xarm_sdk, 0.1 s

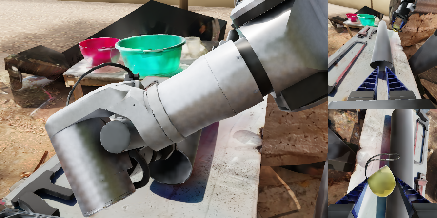R 310 -121 145, 13 49 -86, 94 23 27, 79. L 375 289 143, 8 -92 -39, -97 -15 17, 21. Camera 154 819 472, 33 -85 -41, -93 -36 0
right.set_servo_cartesian([309.9, -121.3, 144.5, 162.6, -25.5, 111.3])
right.set_gripper_position(652)
left.set_servo_cartesian([375.2, 288.7, 143.5, 156.4, -64.9, -59.5])
left.set_gripper_position(175)

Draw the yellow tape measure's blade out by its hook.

right.set_servo_cartesian([300.4, -151.0, 127.3, 166.9, -29.3, 104.7])
right.set_gripper_position(320)
left.set_gripper_position(181)
